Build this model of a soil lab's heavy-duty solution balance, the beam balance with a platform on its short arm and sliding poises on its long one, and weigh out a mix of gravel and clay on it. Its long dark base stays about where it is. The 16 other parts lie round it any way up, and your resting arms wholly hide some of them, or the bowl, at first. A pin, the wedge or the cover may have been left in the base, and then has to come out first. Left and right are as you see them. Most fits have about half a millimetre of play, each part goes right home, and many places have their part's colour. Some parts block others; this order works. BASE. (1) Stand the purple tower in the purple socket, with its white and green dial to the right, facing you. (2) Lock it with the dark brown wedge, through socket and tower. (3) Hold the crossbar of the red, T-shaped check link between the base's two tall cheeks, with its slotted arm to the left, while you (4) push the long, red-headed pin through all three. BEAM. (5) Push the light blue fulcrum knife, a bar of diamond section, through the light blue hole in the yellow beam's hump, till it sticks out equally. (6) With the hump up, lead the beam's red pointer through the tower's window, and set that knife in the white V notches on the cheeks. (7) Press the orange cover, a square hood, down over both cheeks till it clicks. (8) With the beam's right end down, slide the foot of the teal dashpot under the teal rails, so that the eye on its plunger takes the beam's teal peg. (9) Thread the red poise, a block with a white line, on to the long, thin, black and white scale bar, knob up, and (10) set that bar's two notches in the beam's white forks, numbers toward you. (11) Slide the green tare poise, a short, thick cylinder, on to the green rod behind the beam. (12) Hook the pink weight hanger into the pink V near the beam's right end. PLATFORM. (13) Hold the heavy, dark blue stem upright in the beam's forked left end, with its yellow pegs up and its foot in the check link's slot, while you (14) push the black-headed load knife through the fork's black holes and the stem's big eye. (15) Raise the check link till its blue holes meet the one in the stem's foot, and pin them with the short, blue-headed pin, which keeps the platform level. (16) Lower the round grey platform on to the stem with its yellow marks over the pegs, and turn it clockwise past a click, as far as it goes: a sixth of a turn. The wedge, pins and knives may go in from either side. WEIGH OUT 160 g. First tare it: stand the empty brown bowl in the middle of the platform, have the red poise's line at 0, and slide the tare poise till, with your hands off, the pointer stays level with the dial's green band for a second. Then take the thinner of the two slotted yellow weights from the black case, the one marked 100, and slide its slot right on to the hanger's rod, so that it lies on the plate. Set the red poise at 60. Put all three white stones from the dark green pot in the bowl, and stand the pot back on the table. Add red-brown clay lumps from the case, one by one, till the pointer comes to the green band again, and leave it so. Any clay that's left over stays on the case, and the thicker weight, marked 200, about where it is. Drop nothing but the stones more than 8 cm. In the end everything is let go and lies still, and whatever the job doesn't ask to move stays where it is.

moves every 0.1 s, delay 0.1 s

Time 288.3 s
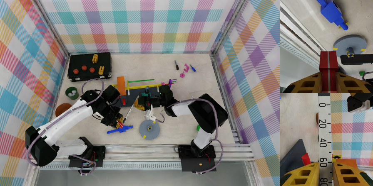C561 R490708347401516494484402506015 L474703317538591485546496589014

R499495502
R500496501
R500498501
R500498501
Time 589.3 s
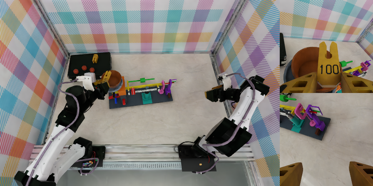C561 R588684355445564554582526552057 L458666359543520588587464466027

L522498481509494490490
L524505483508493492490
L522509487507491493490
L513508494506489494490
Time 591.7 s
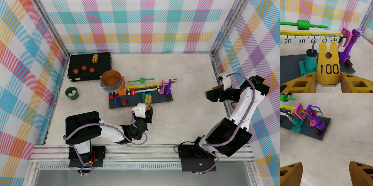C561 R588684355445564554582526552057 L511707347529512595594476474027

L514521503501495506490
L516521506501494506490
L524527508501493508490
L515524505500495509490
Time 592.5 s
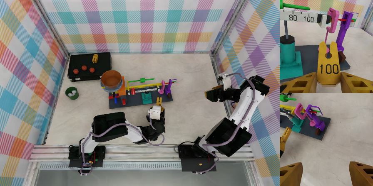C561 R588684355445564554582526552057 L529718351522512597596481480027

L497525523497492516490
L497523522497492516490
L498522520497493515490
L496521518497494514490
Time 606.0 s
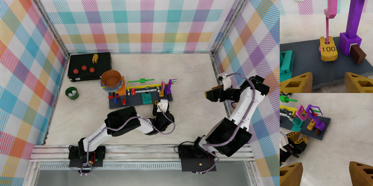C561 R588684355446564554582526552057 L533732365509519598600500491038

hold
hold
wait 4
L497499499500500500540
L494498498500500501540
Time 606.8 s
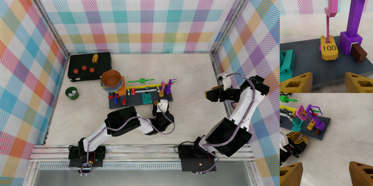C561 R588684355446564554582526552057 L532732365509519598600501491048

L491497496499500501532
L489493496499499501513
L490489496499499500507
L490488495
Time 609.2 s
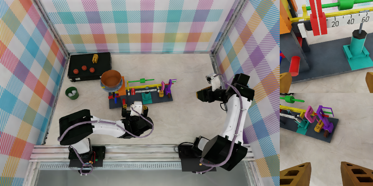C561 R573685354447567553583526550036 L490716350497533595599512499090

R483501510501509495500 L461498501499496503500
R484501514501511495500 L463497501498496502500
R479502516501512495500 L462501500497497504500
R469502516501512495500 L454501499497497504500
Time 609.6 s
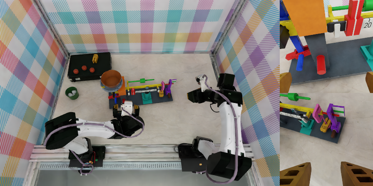C561 R563687353451570551584524548036 L478713349493532594599511504090

R480499516503512496500 L464502499497498505500
R483496520504515495500 L466503498496499505500
R480497521504516495500 L464504498495499506500
R469497520504514495500 L456504498495499506500
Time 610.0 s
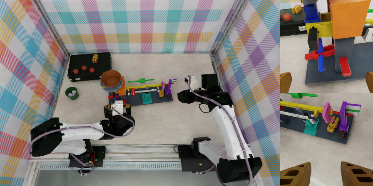C561 R551688353455574550587522545036 L466711349490532594599509508090

R479497521504514496500 L466504498495500505500
R480496524505516496500 L467506499495500506500
R475492525506516496500 L466508500494499506500
R464489524507515497500 L458509501494497506500
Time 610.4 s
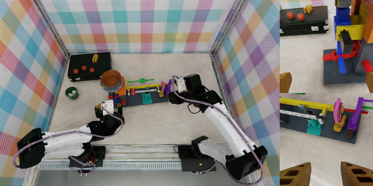C561 R541692353462579548590519540036 L454709349486533594599508512090

R472484525509513499500 L469507500495499505500
R473481527510515500500 L471509502494499505500
R470481526509515499500 L469511504494498505500
R459482525508514499500 L462511506494496504500
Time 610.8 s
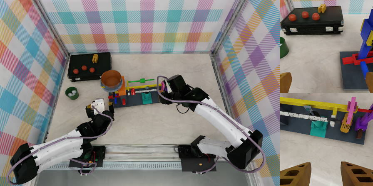C561 R531694354469582549593514534036 L441708350479533592598507519090

R468485522508512500500 L474509504495499503500
R471487520507513499500 L477508507495500502500
R468487520507513499500 L475508509495499501500
R458487519507512498500 L466509511496496500500
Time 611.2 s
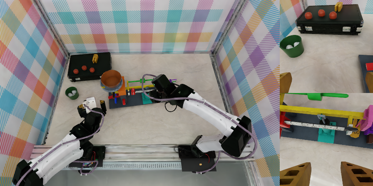C561 R519693356475582551595511529036 L429709351470535589595509529090

R470491515506511497500 L480503510
R473494514505511496500 L482500513501502498500
R472494514504512496500 L479497516502501497500
R463494514504512495500 L469497517502497496500
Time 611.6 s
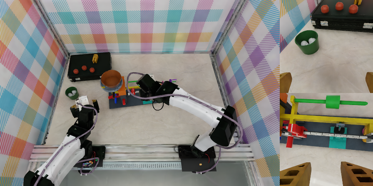C561 R506692358479582552597509524036 L416711352461539584592510538090

R473497511504510496500 L482497516502501497500
R483501511504509496500 L485498519504505497500
R491502512504508496500 L480496523507507498500
R487502516505507496500 L470498524508506498500
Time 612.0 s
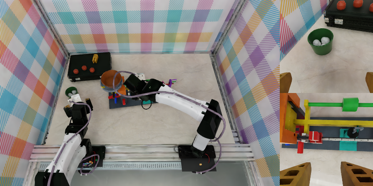C561 R496693359484584552598507519036 L406713354455542579589509545090

R488502514505505497500 L483497521507508499500
R491506514505504497500 L490499526511517500500
R494507516505504497500 L490502529515524501500
R494504516506504498500 L491498524515521501500
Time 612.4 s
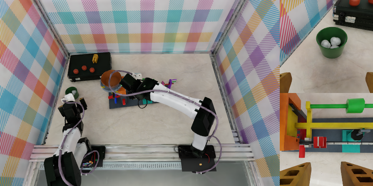C561 R493696361486584552598506517036 L395719357457544579589506546090

R495501515506504499500 L499496525515525503500
R495496515507504500500 L503483530521529506500
R496494515507504500500 L500480526519523507500
R496494515507504500500 L500484523517522507500
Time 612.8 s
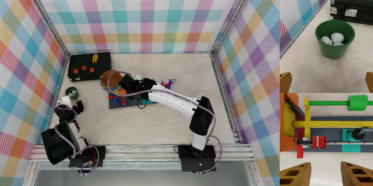C561 R493698361488585551599504517036 L390729360470545584594499534090

R496494515507504500500 L501476523519522508500
R496495513507503500500 L496482521517520507500
R497496509505502500500 L498481518515517507500
R498497506503501501500 L499478518515516509500
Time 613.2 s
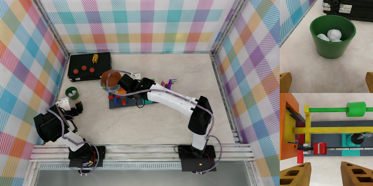C561 R492697364489583555599503515036 L389733362482541590597495522090

R499498503 L499480516514515508500
L497486514512514507500
L498489512510513506500
L498490510510513506500
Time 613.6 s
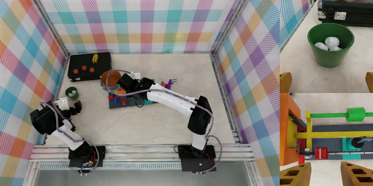C561 R492697365489582557599504514036 L387732365489534593599496513090

L499492509509512506500
L499492508508511505500
L501491507508509505500
L502489506507508505500
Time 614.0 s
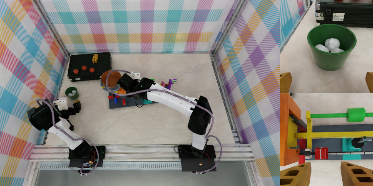C561 R492697365489582557599504514036 L386733367494531595600496508090

L502491504506507505500
L501491504506506505500
L501491503505506504500
L501492503504505504500
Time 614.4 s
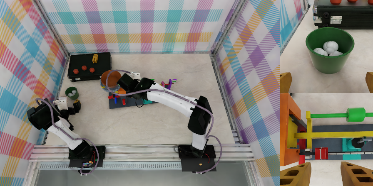C561 R492697365489582557599504514036 L386732367496528596600497505090

L502494502503503502500
L502497501502502501500
hold
hold
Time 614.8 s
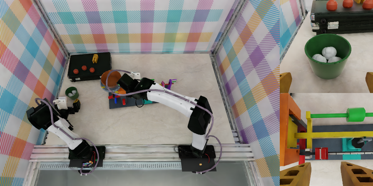C561 R492697365489582557599504514036 L387730368499525597600500501090

hold
L499502499
L499502499
hold
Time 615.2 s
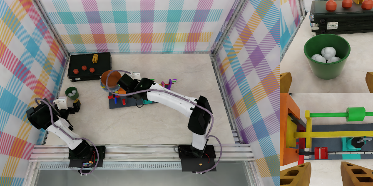C561 R492697365489582556599504514036 L387730368500525597600500500090

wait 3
R498500501
R497501502
R496504505
R496508507
R495510508
R496513509
R497514509
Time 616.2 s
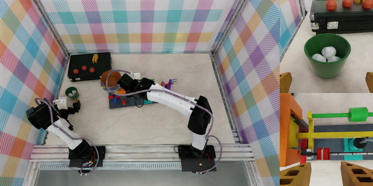C561 R491697365488581557599505514036 L387730368500525597600500500090

R497516509
R496517509
R496519509499500497500
R497518508499500497500
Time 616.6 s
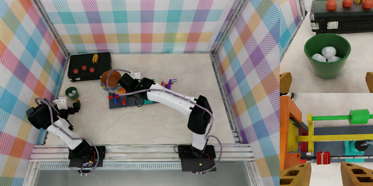C561 R491698367487581557599506514036 L387730368500525597600500500090

R498515506499500497500
R498513505
R498512505
R499512504
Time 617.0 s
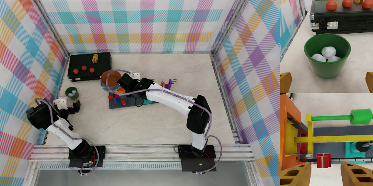C561 R490699367487581557599506514036 L387730368500525597600500500090

R499512504
R499510504
R500507503
R500502501
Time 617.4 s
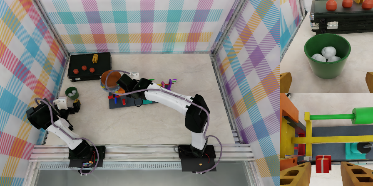C561 R490703368489582556599504514036 L387730368500525597600500500090

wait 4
R502498500
R503499500
R505499501
R507498501
R510496501
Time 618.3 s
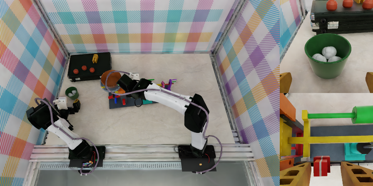C561 R491704368490582556599503514036 L386730368499525597600500501090

R511494501
R514491501
R517490501
R519490501
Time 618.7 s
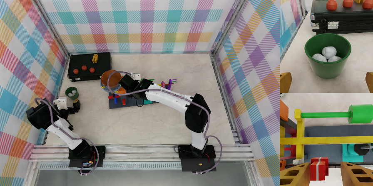C561 R493705369490582556599503514036 L386730368499525597600500501090

R519490500
R518490499
R517490499
R517490499
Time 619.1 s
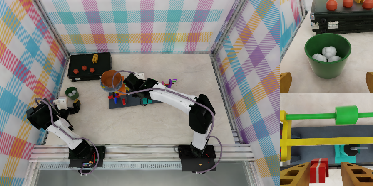C561 R498705370491582556599502513036 L386730368499525597600500501090

R517490499
R517490499
R516490499
R511490498
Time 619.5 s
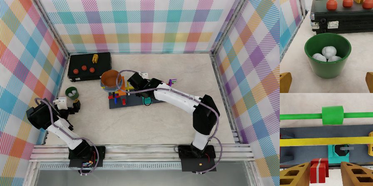C561 R503706371491583556599502513036 L386730368499525597600500501090

R510490498
R509490498
R510490498
R510490498
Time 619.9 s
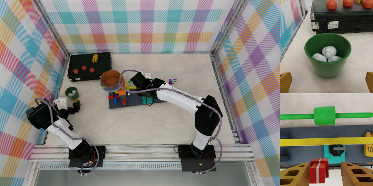C561 R506706371491583556599502513036 L386730368499525597600500501090

R508490498
R507490498
R507490498
R508490497
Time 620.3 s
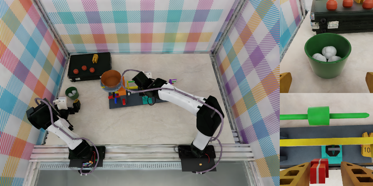C561 R507706372491583556599502513036 L386730368499525597600500501090

R508490497
R507490497
R505490497
R503490497
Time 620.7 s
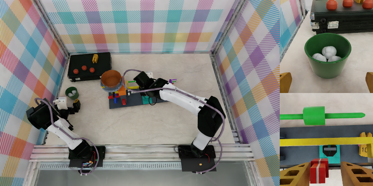C561 R509706372491583556599502513036 L386730368499525597600500501090

R503490497
R503490497
R502490498
R501492498
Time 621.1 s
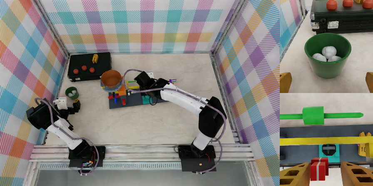C561 R509705372490582556599503514036 L386730368499525597600500501090

R501497499
R500500499
hold
hold
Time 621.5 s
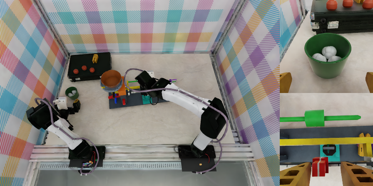C561 R509703371489582557599504514036 L386730368499525597600500501090

hold
R498499498
R496498496500499499500
R497492493
R499487491
R499480487
R499473486
